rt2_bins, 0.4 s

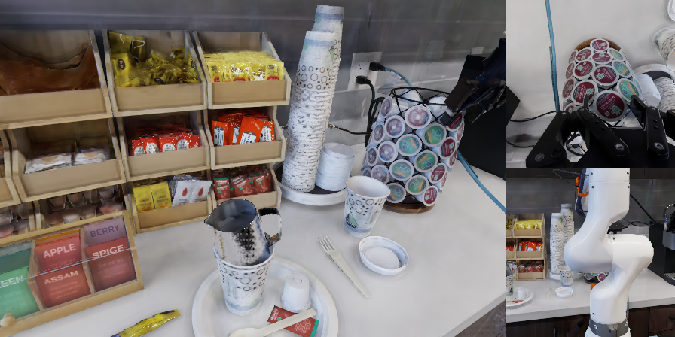R 604 -122 242, 40 -4 -92, 12 99 0, 65. Camera 251 529 436, 79 -40 -48, -43 -90 4

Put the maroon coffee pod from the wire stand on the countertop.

0 128 128 128 127 128 128 192
